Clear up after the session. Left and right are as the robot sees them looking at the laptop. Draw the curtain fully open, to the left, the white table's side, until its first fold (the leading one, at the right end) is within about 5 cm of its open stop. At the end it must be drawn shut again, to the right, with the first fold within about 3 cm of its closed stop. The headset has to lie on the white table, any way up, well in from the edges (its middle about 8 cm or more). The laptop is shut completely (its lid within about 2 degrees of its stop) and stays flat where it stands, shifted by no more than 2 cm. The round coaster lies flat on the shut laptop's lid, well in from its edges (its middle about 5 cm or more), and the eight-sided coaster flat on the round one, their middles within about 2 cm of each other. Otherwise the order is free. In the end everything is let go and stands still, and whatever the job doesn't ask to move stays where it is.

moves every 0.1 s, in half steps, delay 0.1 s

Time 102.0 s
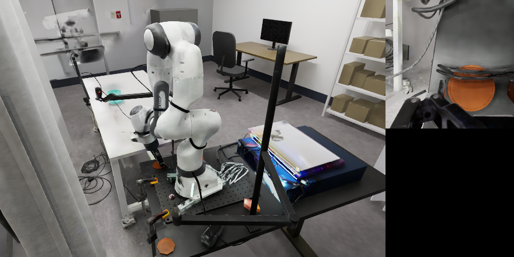C531 R454705503523597512548500412079e481539477

R495526506
R497522507
R497518507
R497516507
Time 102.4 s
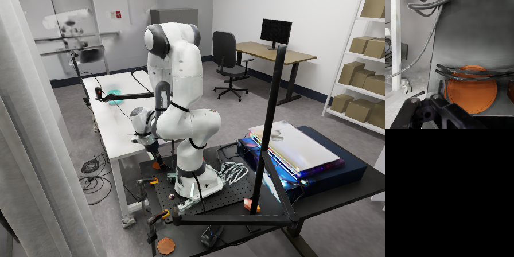C531 R454707503522597511548499412079e481540481

R497514507
R496512509
R497512507
R497508503
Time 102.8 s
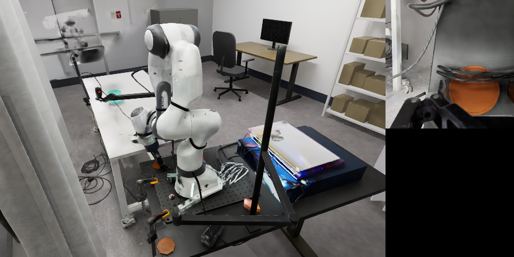C531 R454708503522597511547499412079e480541483

R497506501
hold
hold
R504496502
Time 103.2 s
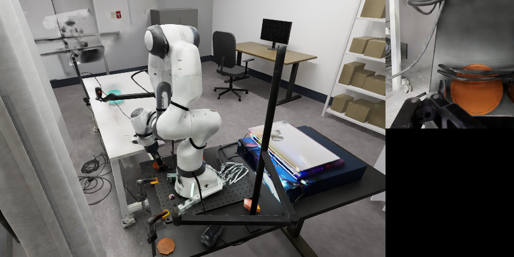C531 R453710503522597510546499411079e480542486

R504496502
R504496502
R504496502
R503496503
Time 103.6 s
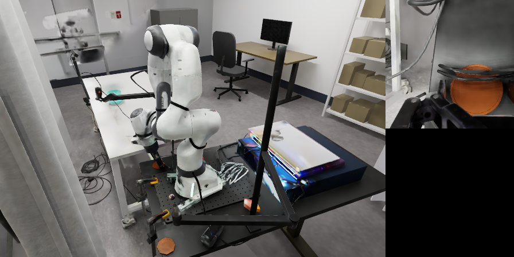C531 R453710503522597511547499412079e480542486

R501496503
R501496503
R501496503
R501496503
R502496501
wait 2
R503498497
R503500497
